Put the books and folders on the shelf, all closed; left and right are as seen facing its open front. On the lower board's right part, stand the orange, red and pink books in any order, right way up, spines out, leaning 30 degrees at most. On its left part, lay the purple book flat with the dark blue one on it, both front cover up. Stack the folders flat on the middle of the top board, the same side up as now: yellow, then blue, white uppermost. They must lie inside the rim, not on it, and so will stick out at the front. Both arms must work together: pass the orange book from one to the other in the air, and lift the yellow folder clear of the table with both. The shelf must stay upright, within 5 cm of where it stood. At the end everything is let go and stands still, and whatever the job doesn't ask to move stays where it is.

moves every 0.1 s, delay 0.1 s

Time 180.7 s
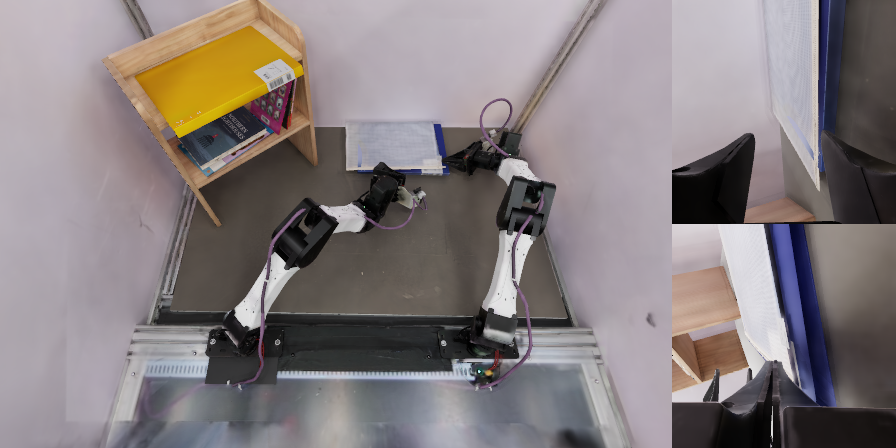C561 R586727439429538559530592476000 L534718421538529588498595469048

R506499496496502515500 L499502500
R505501495496501517500
R506502494495502517500
R508502495496502515500
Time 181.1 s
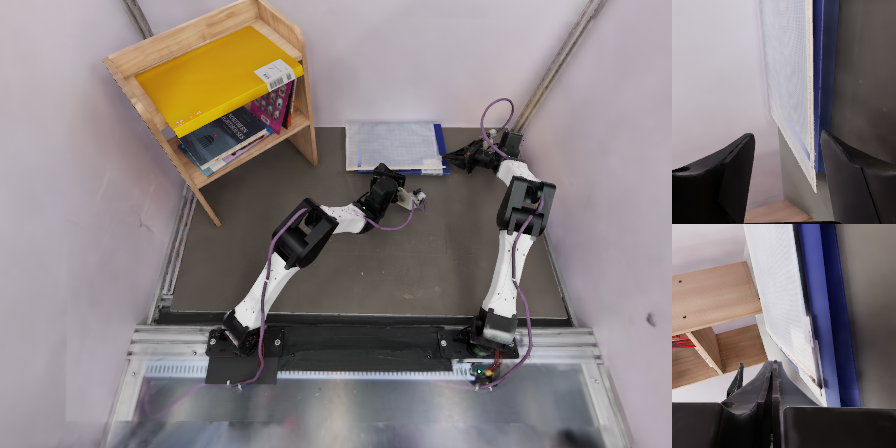C561 R585723440424530558519595477000 L534719421538530587498595469048

R507503496496502513500
R507505497496502509500
R506509497496502507500
R507513496495502505500
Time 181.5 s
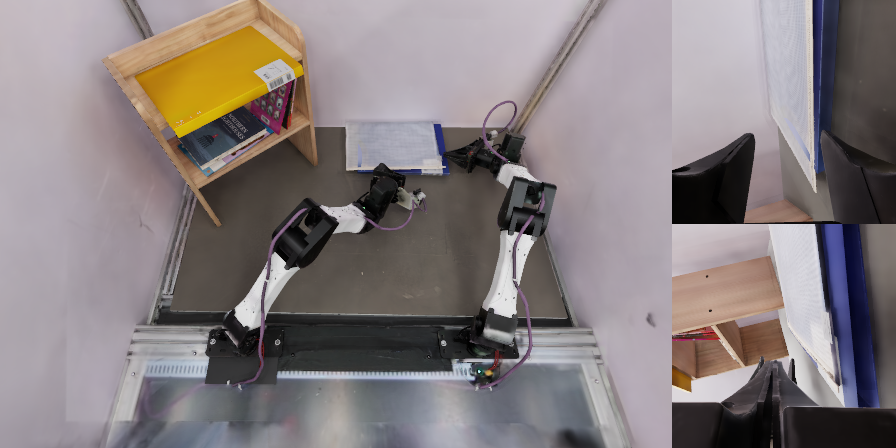C561 R585719440422521559510597478000 L534719421538530587498595469048

R507516495495502503500
R507518495494503503500
R507518495494503502500
R507516496495503502500
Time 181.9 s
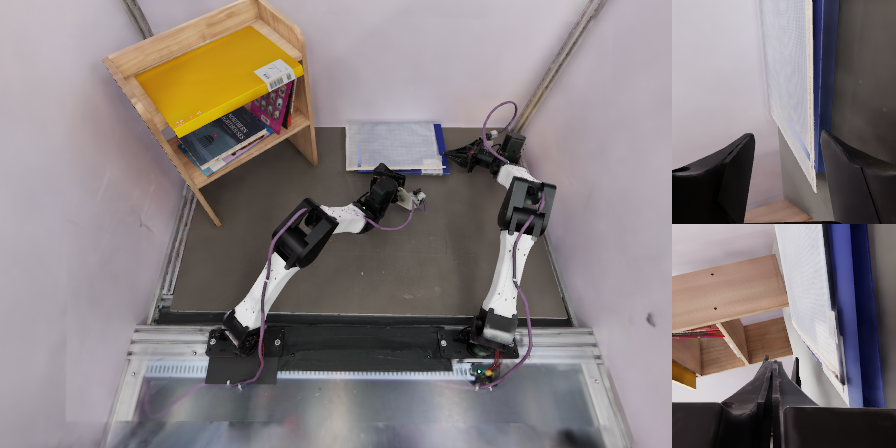C561 R585720439421520559507597477000 L534719421538530587498595469048

R505511499497502501500
R503504500
hold
R499498501
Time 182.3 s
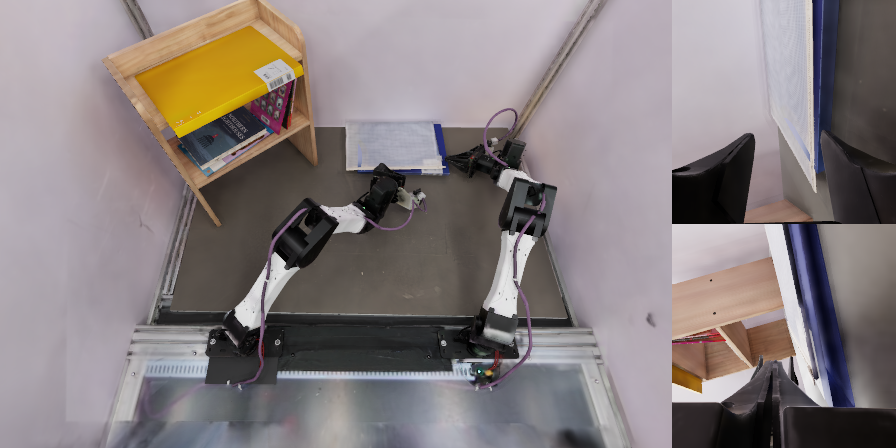C561 R587724438422521559505596473000 L534719421538530587498595469048

R499498501
R499498501
R499498501
hold
R500498501
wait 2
R501498501
R504502497506501492514
R507505492512502485510
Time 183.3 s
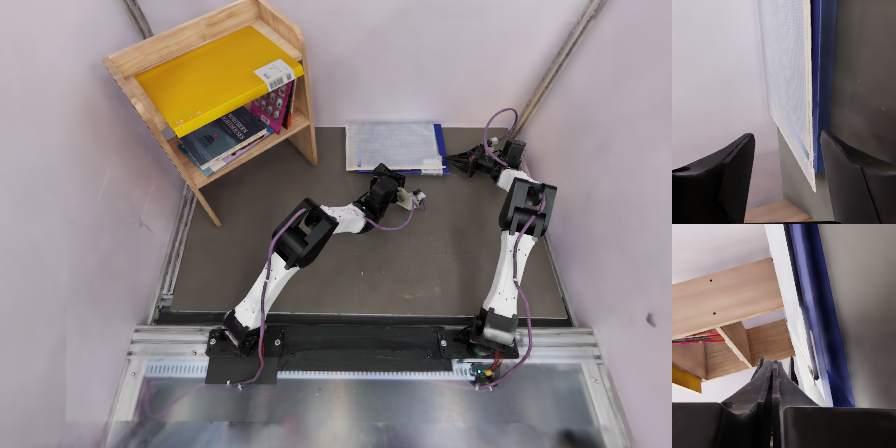C561 R587724438422521559505596473000 L534720421538530587497595468048

R511503488509501483521
R515493488504501483511
R520490490499501485512
R521495488495501486505
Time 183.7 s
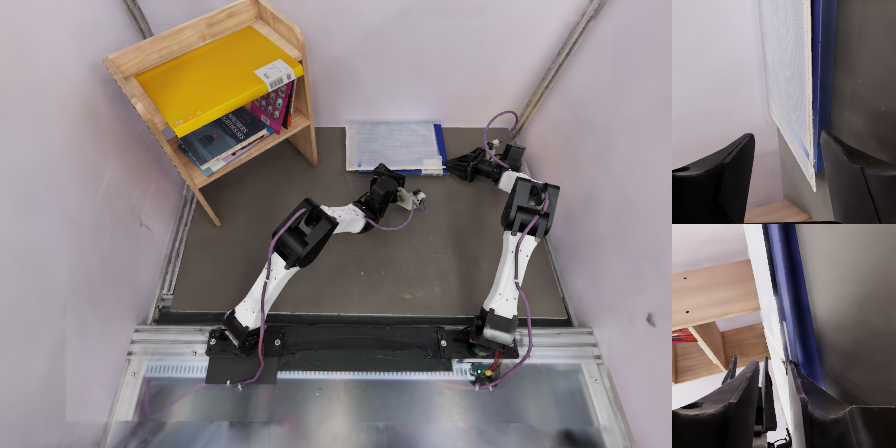C561 R589728435425528561517596478021 L534720421538530587497595468048

R517500490495500488500
R513505492495500489500
R508508495496500492500
R506507497497500494500
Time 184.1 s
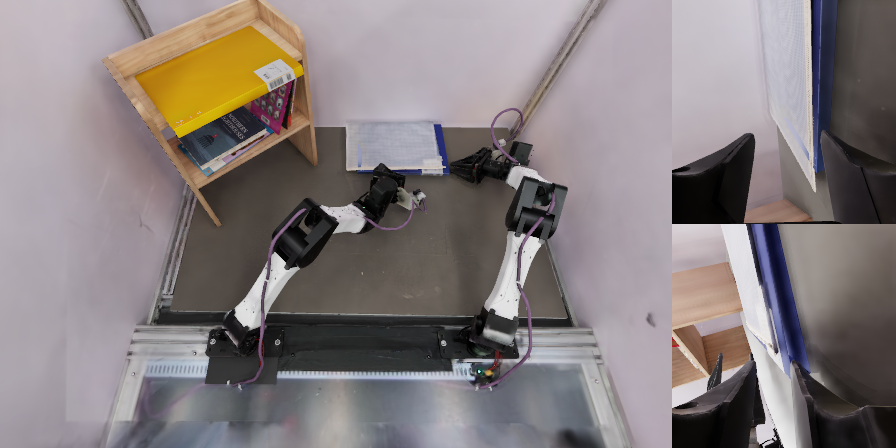C561 R593729432429537559526593474025 L534720421538530587497595468048

R502500502500499496500
R499498505
R497497508
R495497509
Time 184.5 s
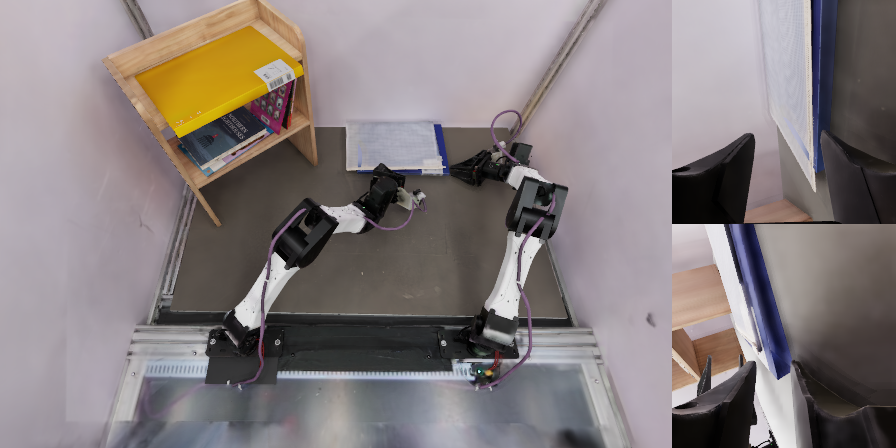C561 R593731431430541559529591471025 L534720421538530587497595468048

R496497508
R496499506
R495500505
R495500504
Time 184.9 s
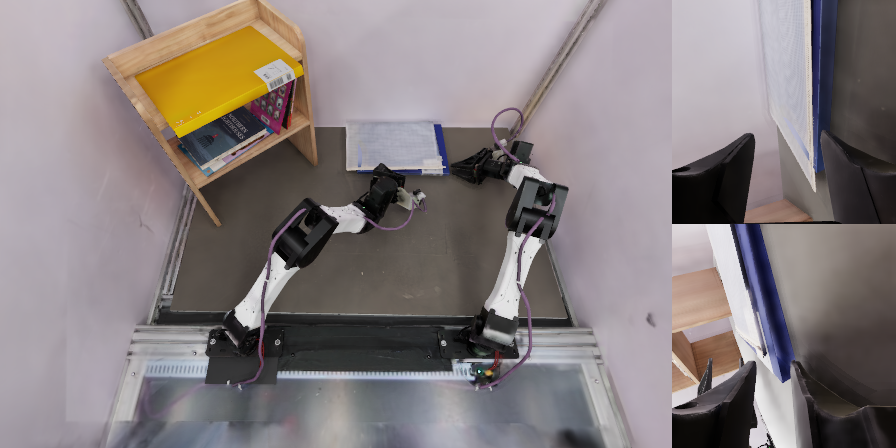C561 R594730432431541560530591472025 L534720421538530587497595468048

R495500504
R494501504
R495501503
R496501501
hold
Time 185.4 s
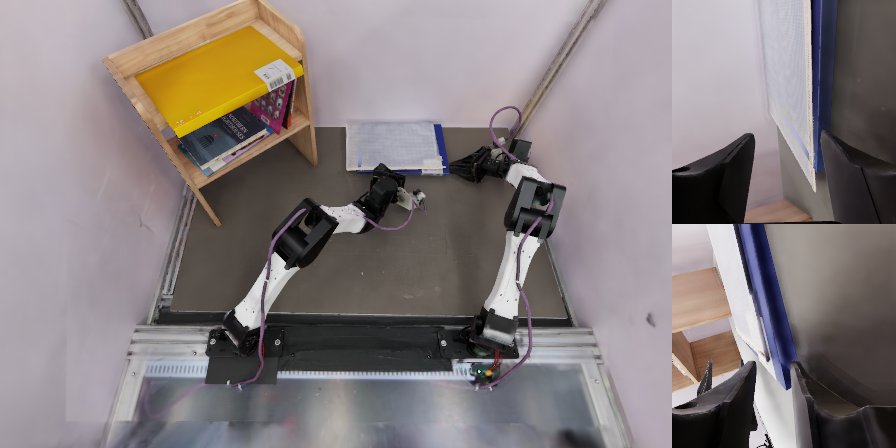C561 R593730434431541559531591473025 L534720421538530587497595468048

hold
hold
hold
hold
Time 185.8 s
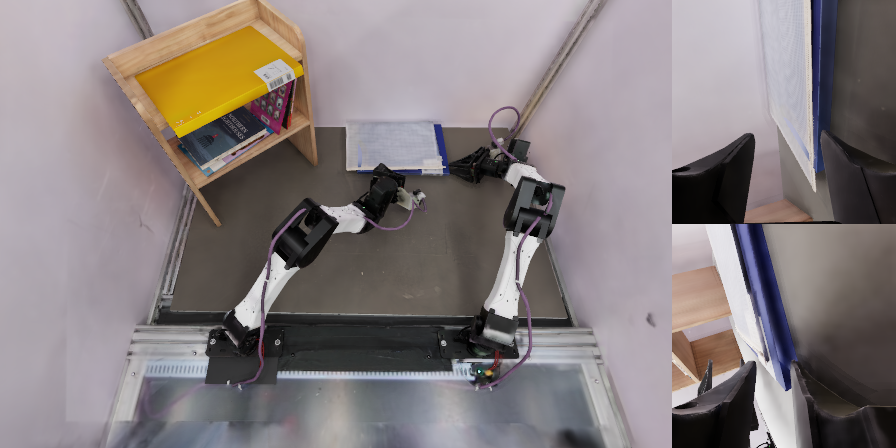C561 R592730433430541559531591472025 L534720421538530587497595468048

R499499502
R497498504
R494498506
R492499507
R489500507
R489500508
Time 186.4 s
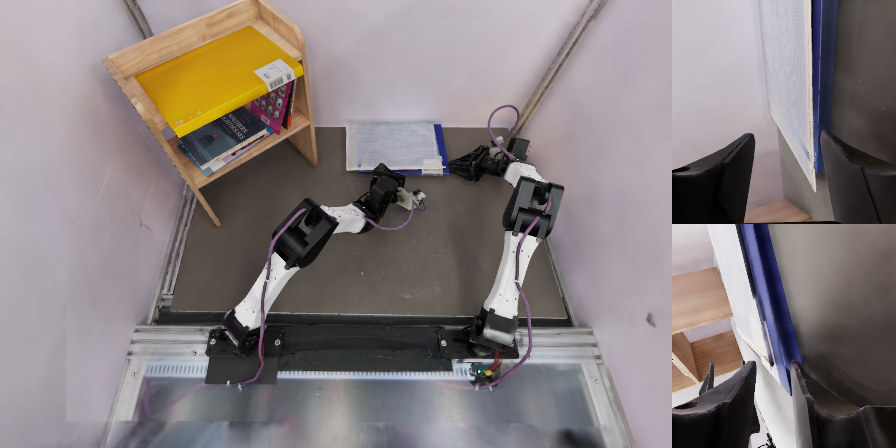C561 R591730435430541559531591473025 L534720421538530587497595468048

R492499507
R494498506500501500500
R497500504499501499490
R498501502499501499490
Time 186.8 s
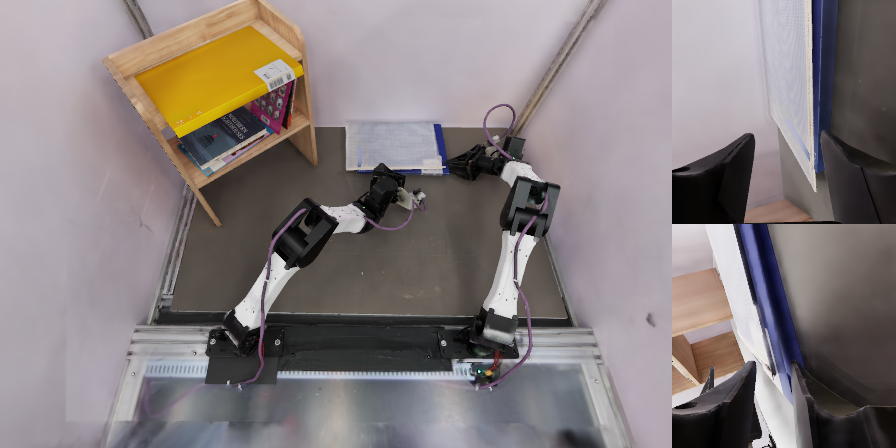C561 R589730436430542558531591472024 L534719421538530587497595468048

R500504501500500499477
R500505499501500500483
R500502499501499500491
R499501499501499500492
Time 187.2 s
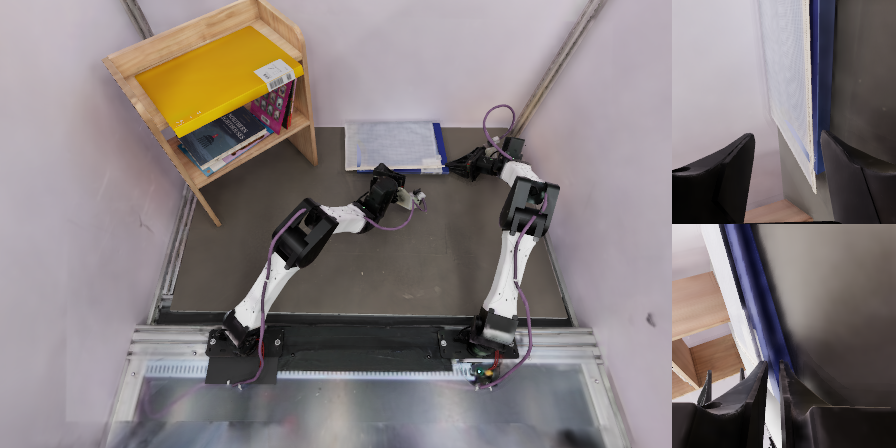C561 R590731436431543558531590470008 L534719421538530587497595468048

R499501499501499500492
R499501499501499500492
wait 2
R499498499501500501507 L500499500500500500505
R499495499501500503500 L501497501500500500505
R499491500501500506505 L501496501
R499488499501500509500 L501495501499500500500
R499484499500500513490 L501496501
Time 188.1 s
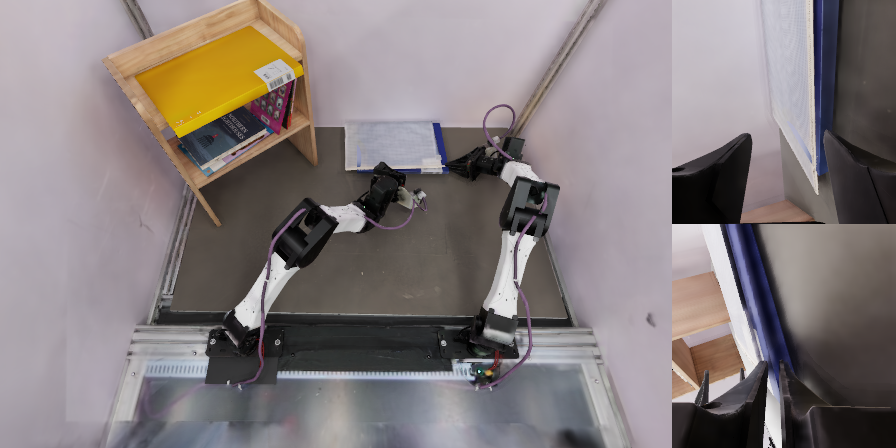C561 R590731436431542559530591471008 L534719421538530587498595469053

R500481499500501516504 L501496500498501501500
R499481498500501518490 L501495500
R500482497499502518500 L500494500
R500482497499502517494 L500494500
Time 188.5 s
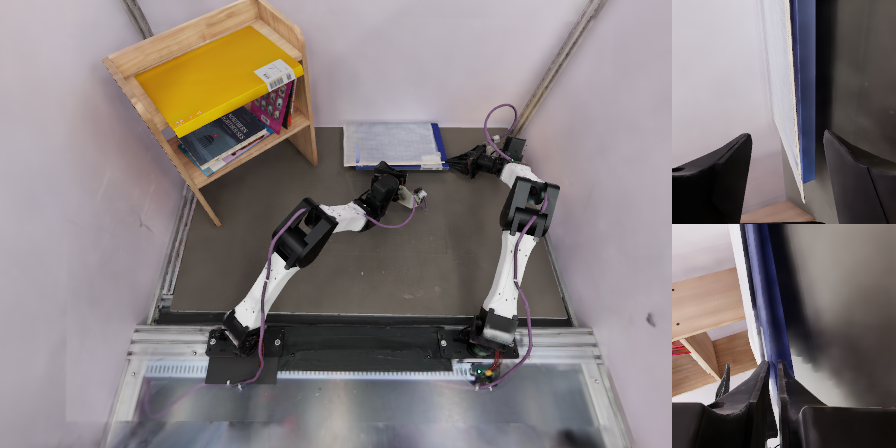C561 R588727437427533560520594472006 L535719421538531587497595468053

R501481497499502515495 L500493501
R501484497499501511496 L500492501
R502487497499501508496 L500492501
R502489497499500505496 L499493500
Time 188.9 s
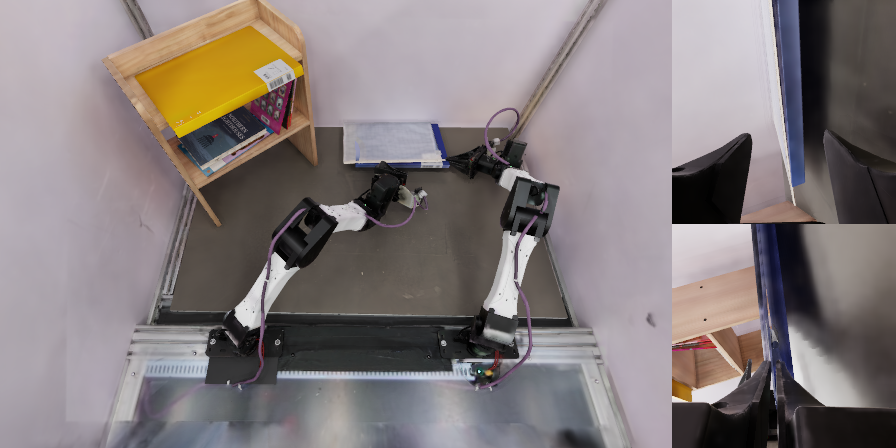C561 R588724438425525561509595472004 L535719421538532587496594467053

R502492496499500504497 L499493500
R502494495498500503497 L499493500
R502494495499500503497 L500493500
R502495495 L500493500
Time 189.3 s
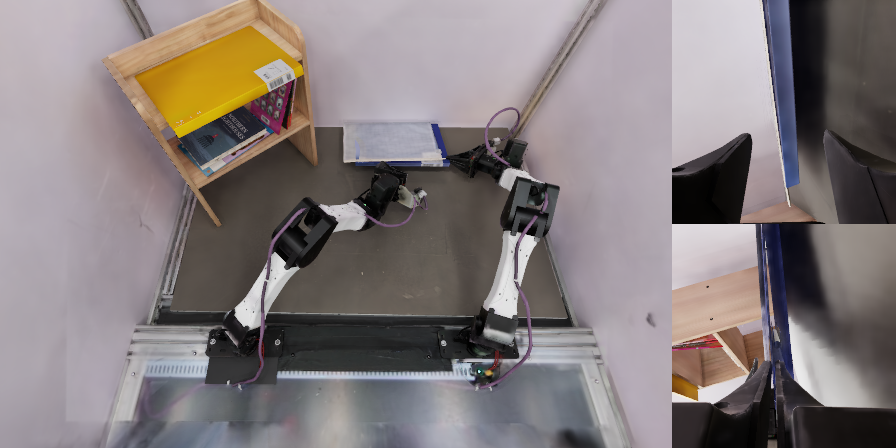C561 R588723438425524561507596472003 L535719421538532586496594467053

R502494496 L500493500
R501493497 L500495500
R500493498
R500494498 L500502499
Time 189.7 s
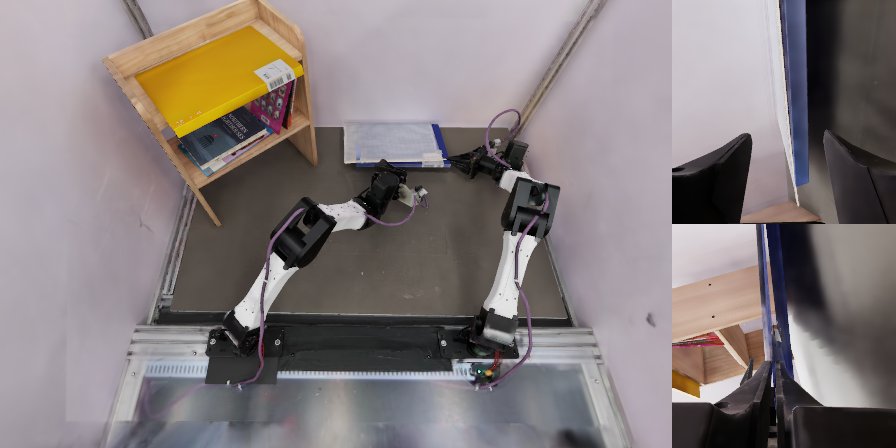C561 R589723437424522561506596472003 L535716421539531587497595468053

R500495499 L500504499
R500496499 L500504499
R499498500 L500503499
R500499500 L500504499
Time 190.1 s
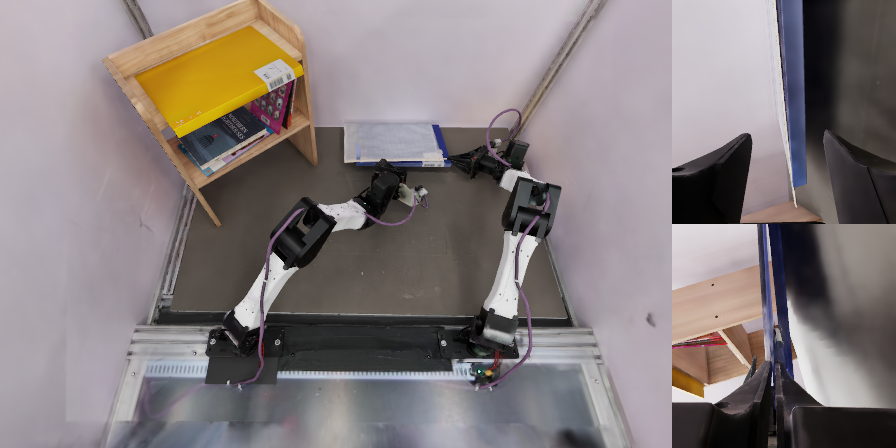C561 R589722437424523561505596471003 L535716422539531587497595468053

L500503499
L500503499
L500503499
L500503499
L502506504498500500500
L504509509
L507512516497500500500
L510516522
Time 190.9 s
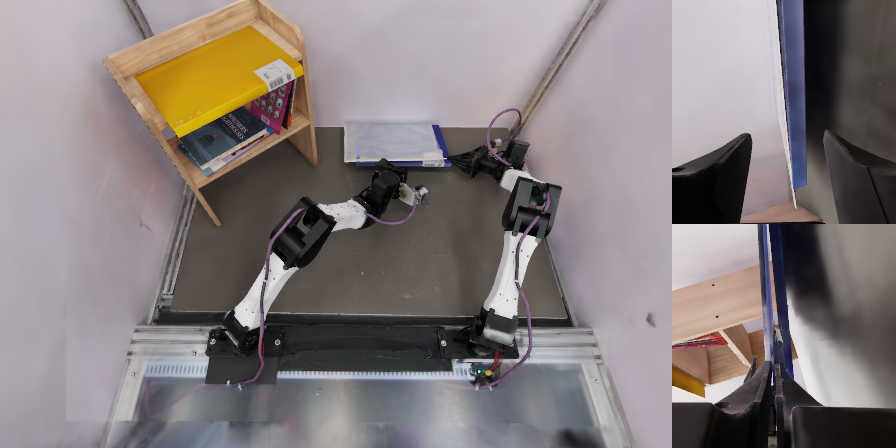C561 R589722437424523561505595471003 L536714422539530587498595468053

L509528524496500502500
L507539522495500504500
L506540518495500504500
L506535516496500504500
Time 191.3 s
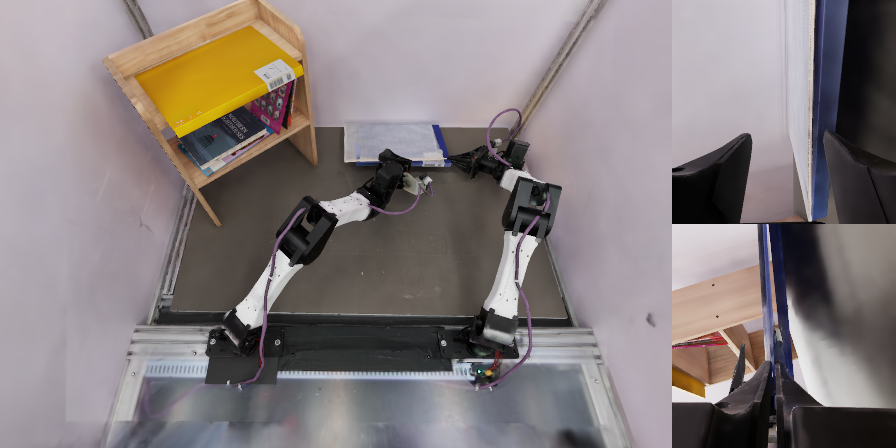C561 R589722437424523561505595471003 L539714430540528587501595469053

L504527513497500503500
L500522513
R498499499 L496519512
R498499499 L495519512
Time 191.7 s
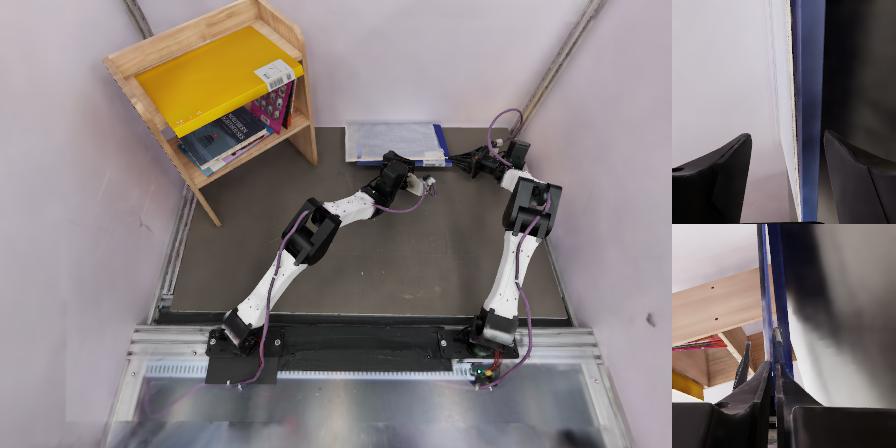C561 R590722437425523562505595471003 L542717430539532586498594466053

R499498499 L494519512500500500476
R499498499 L494518512501500500476
R499499499 L494516513501499500482
R498499499 L494509515503499498500
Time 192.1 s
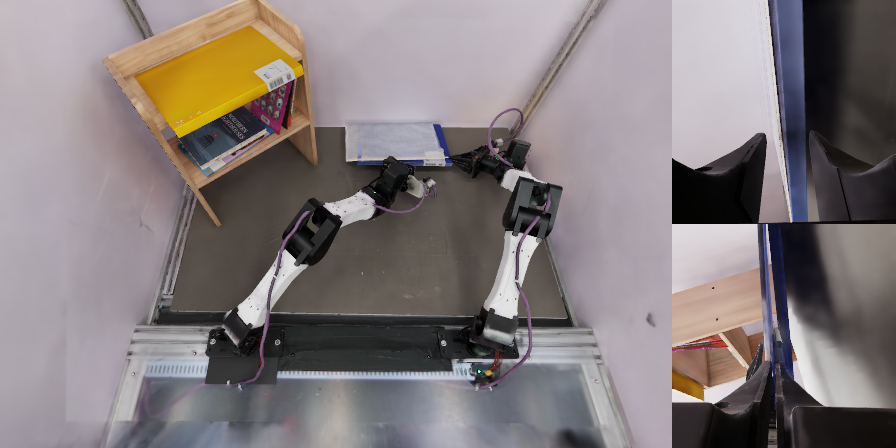C561 R590722437425523562505595471003 L542719430539535585496593463030

L493509515503499498500
L493509515503499498500
L493509515503499498500
L494509515507499498469
L493509515510499498469
R499501498 L493506516514499498480
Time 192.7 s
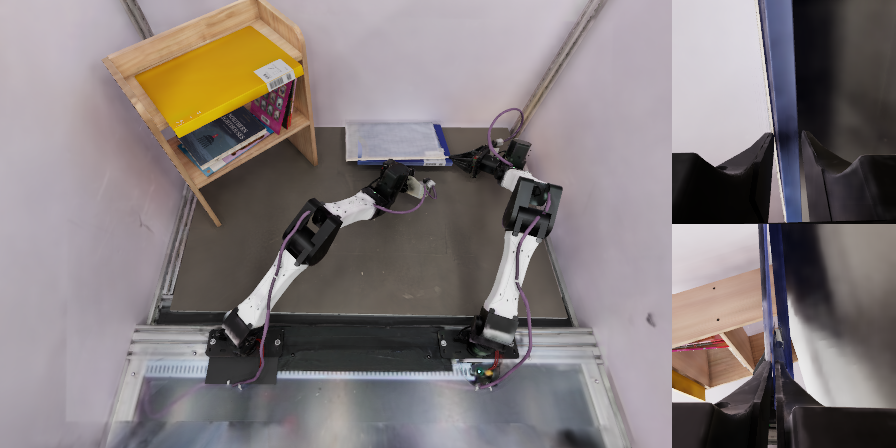C561 R590722437425523562505595470003 L542720429539536585496592462020

R497501498 L492503517517499497486
R497501498 L492503517517499497486
R497501498 L492503517517500497486
R497501498 L491503518514500498490
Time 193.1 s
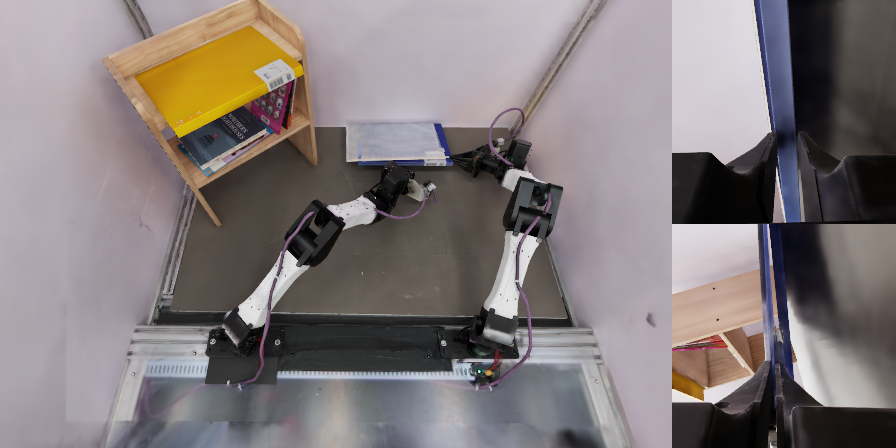C561 R590722437425523563505596471003 L543721429538530587497595468014

R496501498 L491502518512501498490
R496501498 L490502518510501498490
R496501498 L490502518509502498490
R496501498 L490502518509502499490
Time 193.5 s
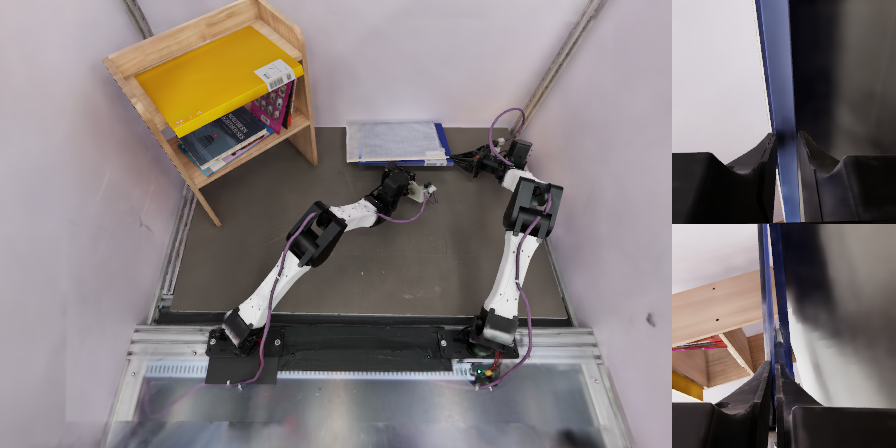C561 R591722437426523563506596472003 L543721429537527589498596472014

R496501498 L490502518509502499490
R496501498 L490502518508502499490
R496501498 L490502518508502499490
R496501498 L490502518508502499490
R496501498 L490502518508502499490
R496501498 L490502518508502499490
R496501498 L490502518508502499490
R496501498 L490502518508502499490
R500500500500500500498 L500500500500500500490
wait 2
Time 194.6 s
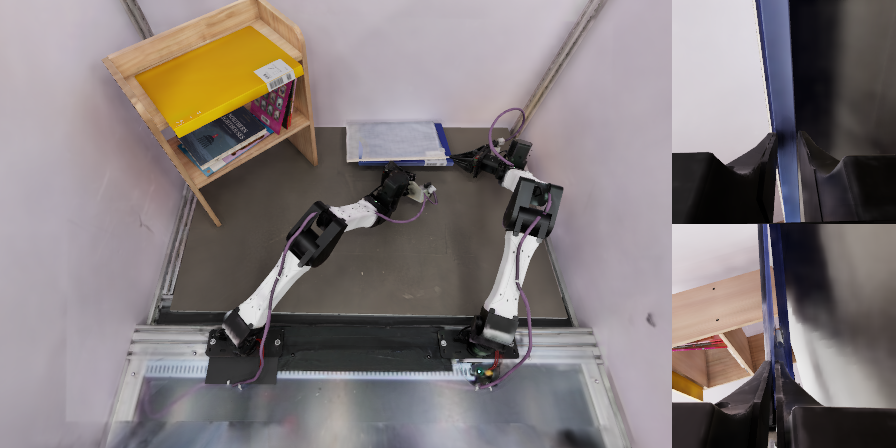C561 R591722437426523563506596472003 L543721429537527589498596472014

L499501502
L498499502501500501514
L498497502501500501510
L498495502500500501523
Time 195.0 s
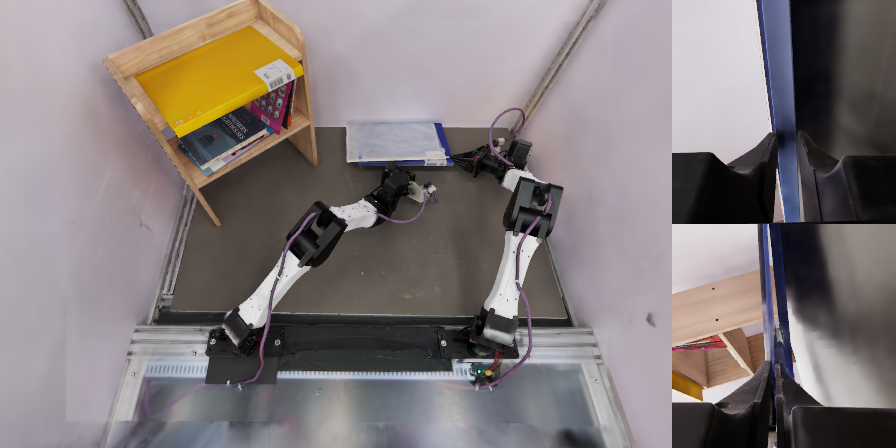C561 R590722437425523562505596471003 L543721429537527589498596472019

R501500502 L498494502500500501514
R502501503 L500494502500500501514
R502501504501502498498 L500493502501500501505
R502501504 L501493504
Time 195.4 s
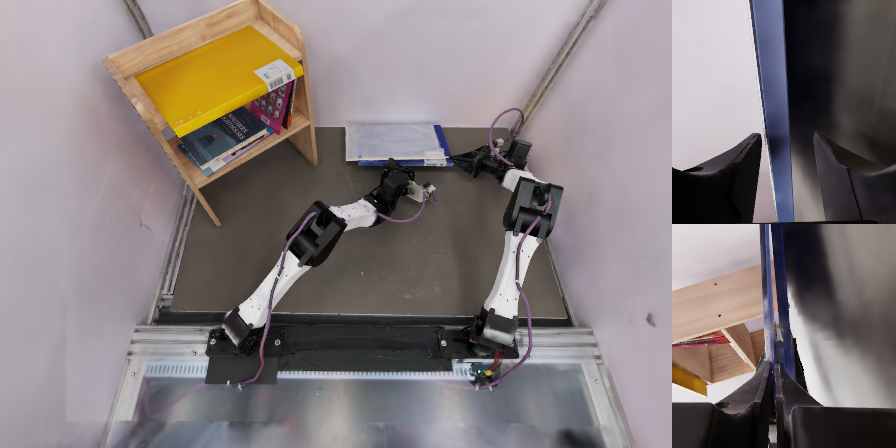C561 R590721436424522561504595471003 L543721429537527589498596472038

R502501504 L502492505
R502501504 L503493507
R502501503 L504495509
R502501503 L504501509
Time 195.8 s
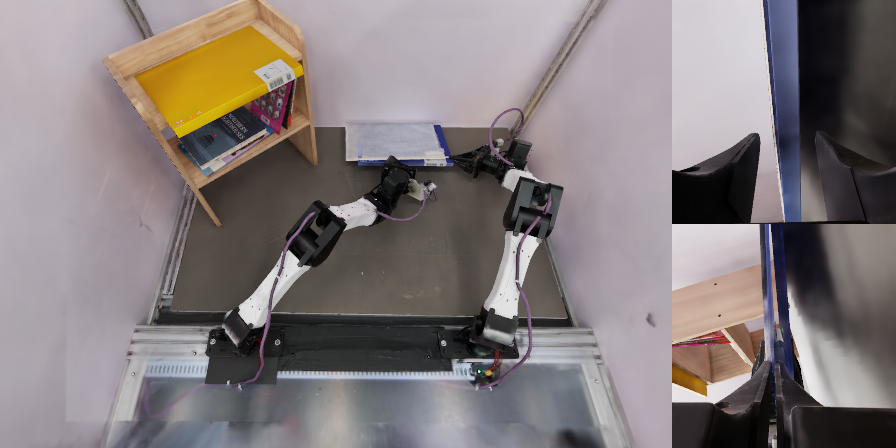C561 R590721436424522561504595471003 L543719430537526589499596473040

R502501503 L504509510
R502501503 L504512511
R502501503 L505512512
R502501503 L504513511
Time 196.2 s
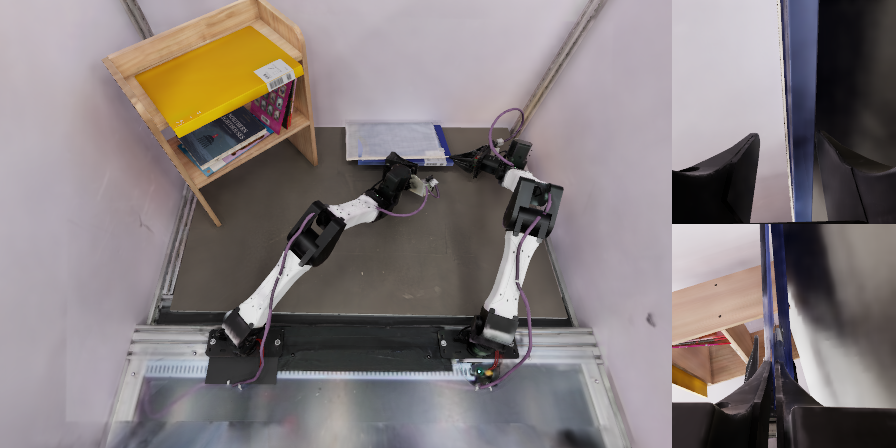C561 R590721437424522561504595470003 L544718432537526589499596472041

R501501502 L504512510
R501501502 L503512509
R501501502 L503512508
L502511507
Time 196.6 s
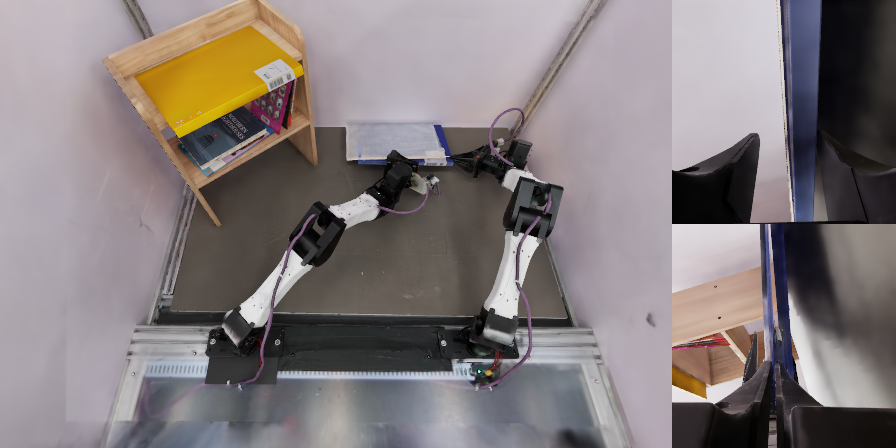C561 R590721437425523562505595471003 L545718435537526589499596472041

L502511506
L501511504
L501510504
L500510504
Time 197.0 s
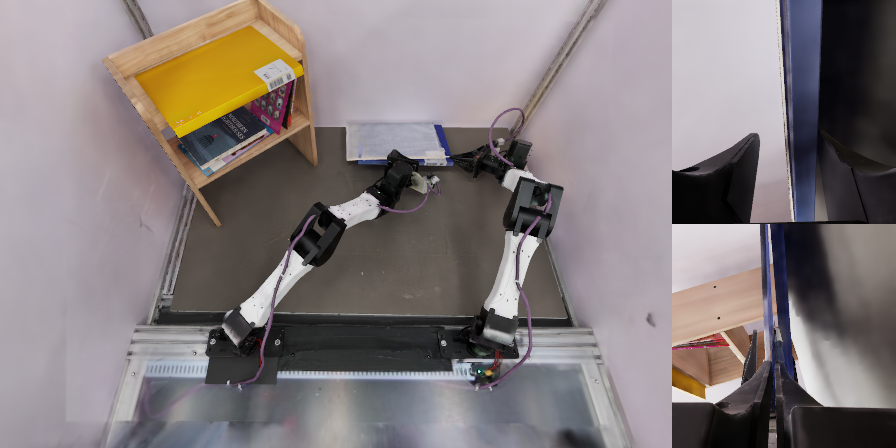C561 R590721437425523562505596471002 L546719435537527589498596472041

L500510504
L500510503
L500509501
L501507499
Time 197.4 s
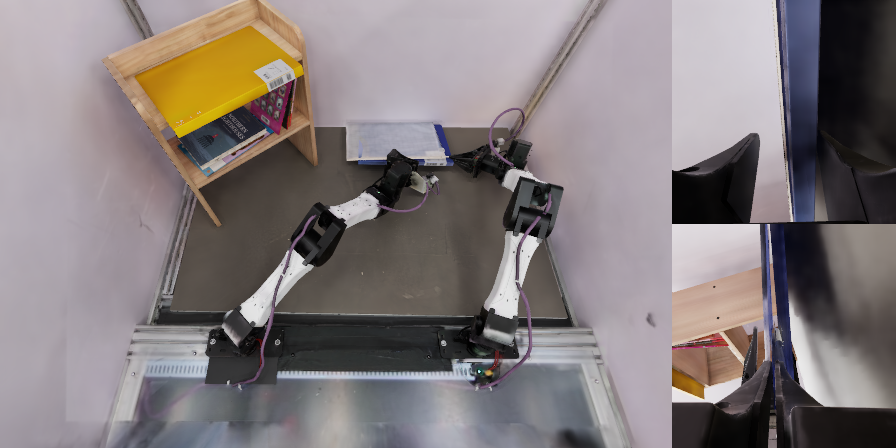C561 R590721437425523562505596471002 L545720437537526589498596473041

L502503498
L502499499
L502499499
L502499498
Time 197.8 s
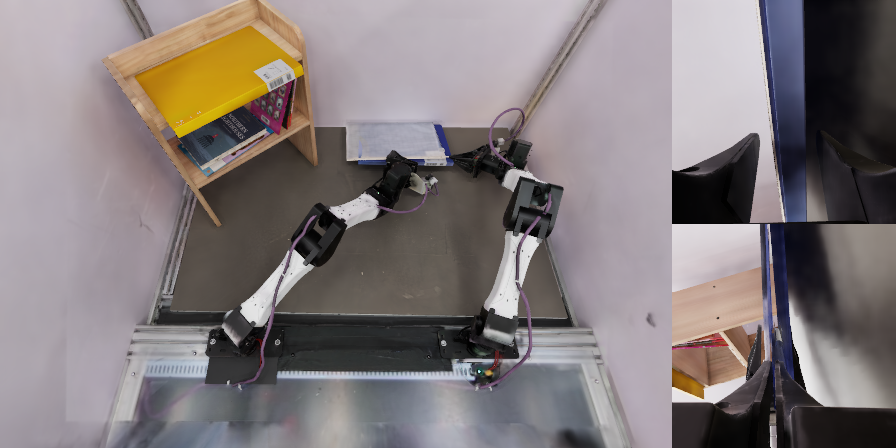C561 R590721437425523562505596471002 L545721437536526589497596473041

L502500498
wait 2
L500500500499500500484
L499500500499500500484
L499500500499500500488
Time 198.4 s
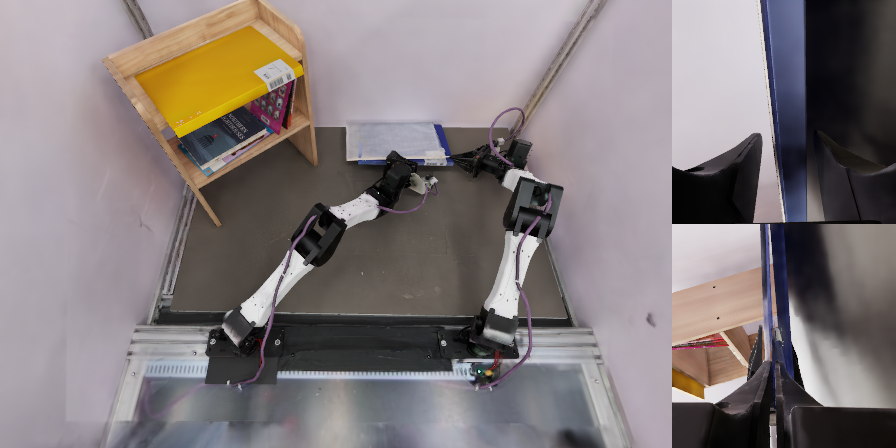C561 R590721437425523562505596471002 L545721437537526589497596473032

hold
hold
hold
L500500499501500500474
L500501499503500500474
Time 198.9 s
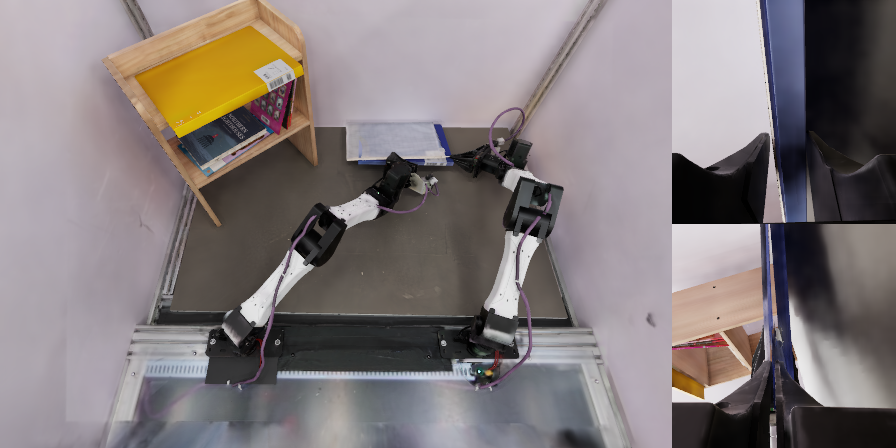C561 R591721437425523562505596471002 L545721437537526589497596473022

L499500500505500501482
R499503499 L499502499506500502482
R499503499 L499502500507500502482
R499503498 L499502500507500502490
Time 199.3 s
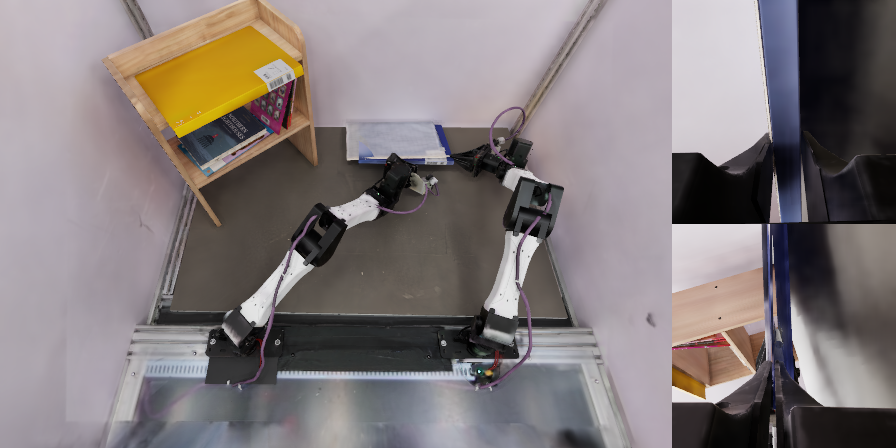C561 R591721437425522562505596472002 L545721437537525590498597474018

R499503498500500500514 L499502500506500502490
R499503499500500500510 L499502500505500502490
R499503498500500500508 L499502500505500502490
R498502497 L499502500505500502490
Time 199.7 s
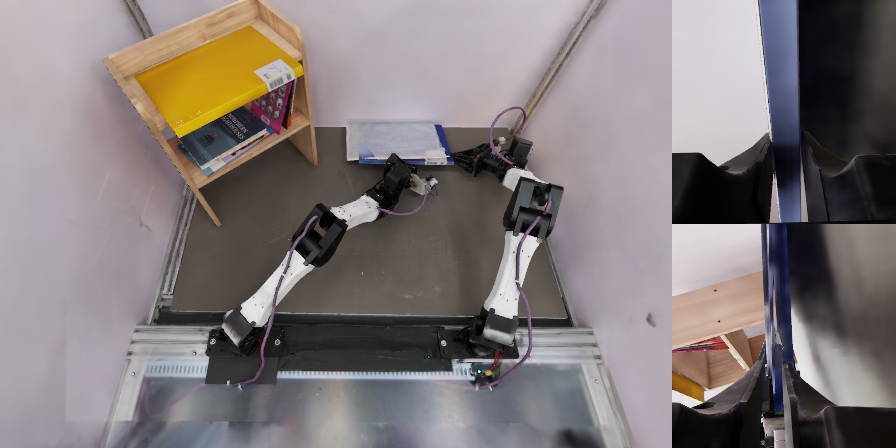C561 R591721438426523563506596471012 L545721437537523590498597476018

R498502497 L499501501504500502490
R498501497 L499499501503500502490
R502499495 L499498501
R505498493 L500497500
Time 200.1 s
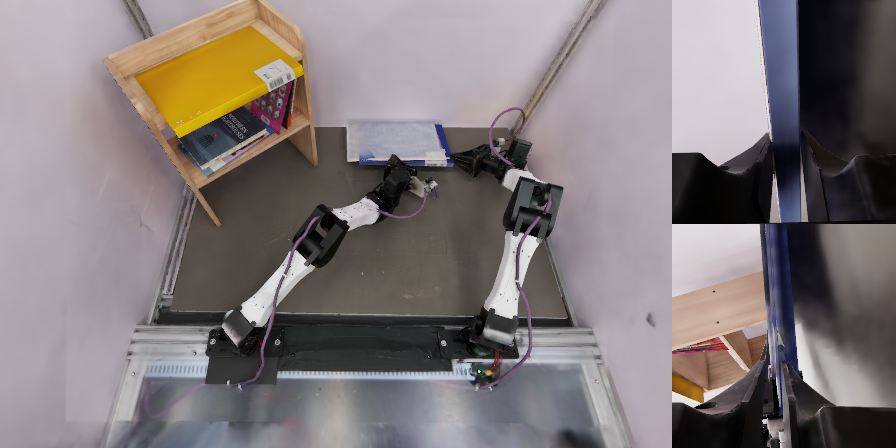C561 R591722438426524563506596471012 L546722436537520591497598479018

R512495488 L500498500
R519490484 L500498500
R522487481 L500498500
R525485479 L499498501
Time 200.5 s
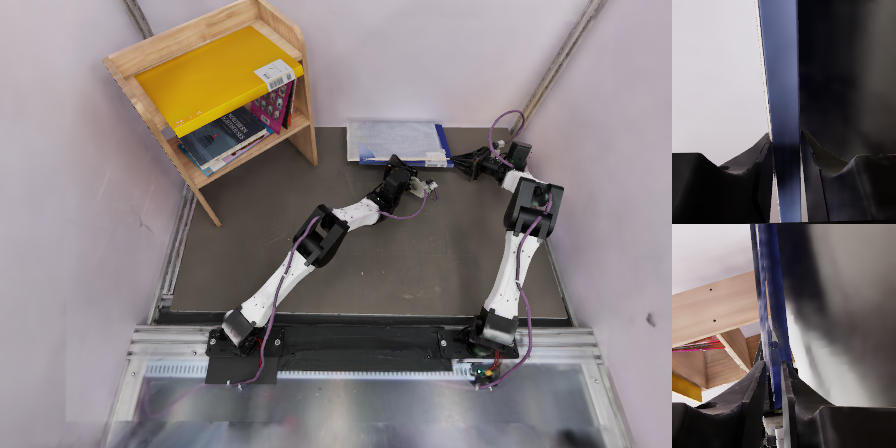C561 R592723436426524563506595471011 L546722436537520591495598480018

R522484482 L499496499501500499490
R515484485 L498495497502500499490
R508484489501497502500 L496490492505500499490
R504485491501497502500 L495484488508500498490
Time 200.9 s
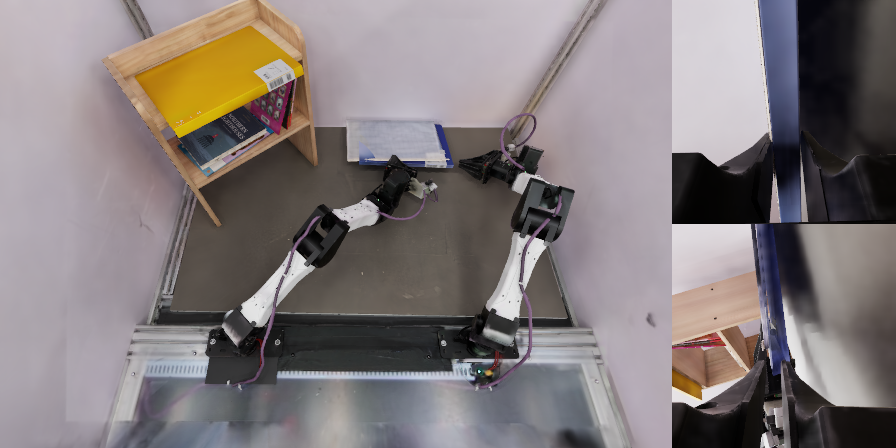C561 R598723432427524564506595471011 L546723436537519591495598482018

R502485492500497502500 L493474482512500498490
R502485493500497502500 L490461480516499498490
R502485494500498502500 L498447481515500498490
R503484495501498502500 L508433484513501496490
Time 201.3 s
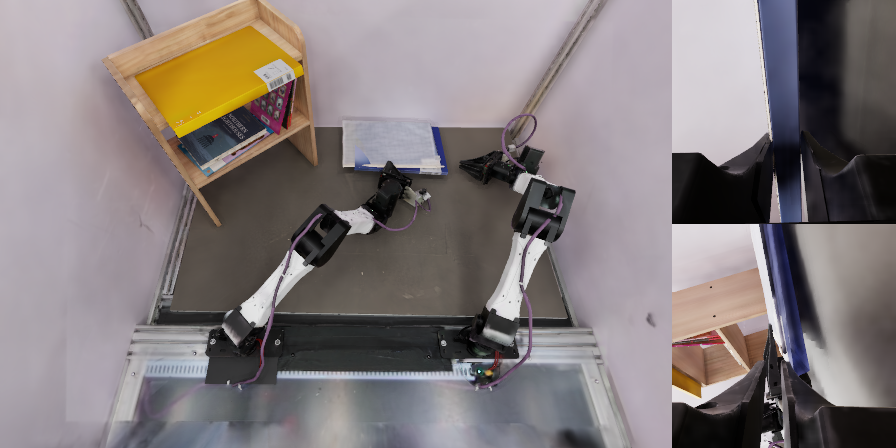C561 R598723431427525563506595470011 L541725431538513592492599490018

R502484496 L519415484511503494490
R501488497 L525400481511505492490
R502495498 L526389479511506490490
R503501499 L525387478510507490490
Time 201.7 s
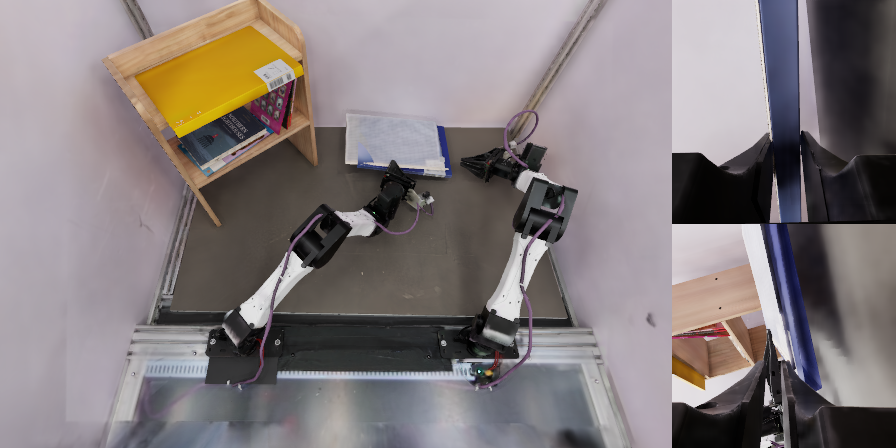C561 R598718430425523562506596472011 L545716427540509591488599496018

R502505500 L522392476507508490490
R501505500 L520401475505509492490
R500505501 L518408474503511493490
R500504501 L518411472502512494490
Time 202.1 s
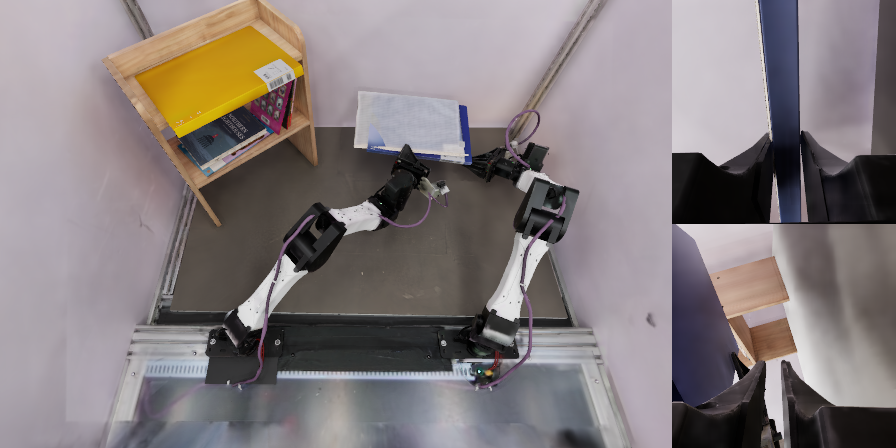C561 R598718430425522562505596472011 L551692422546501589493600503018

R500504501 L517411470501514494490
R500504501 L516409467501514494490
R500504501 L513405466501515493490
R500504501 L511400464502516492490
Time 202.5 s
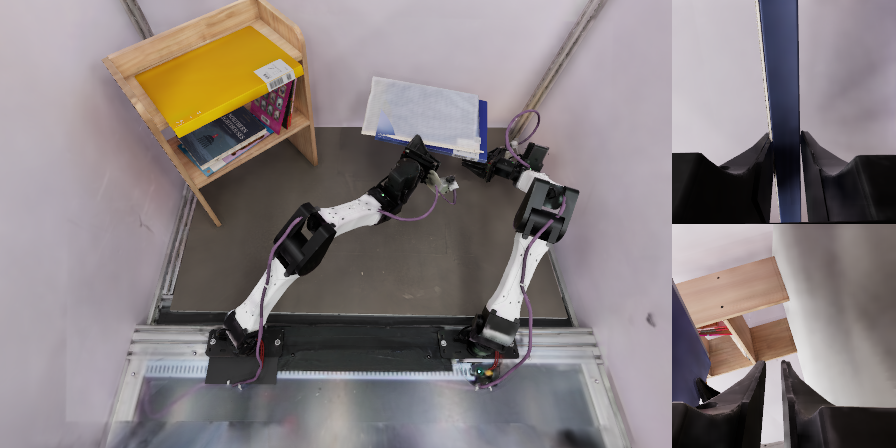C561 R598718430425522562505596472011 L555677416555503583491600502018

R500504501 L507396463502516491490
R500504501 L503391463503516490490
R500504501 L497388461503515490490
R500504501 L493388460503514489490
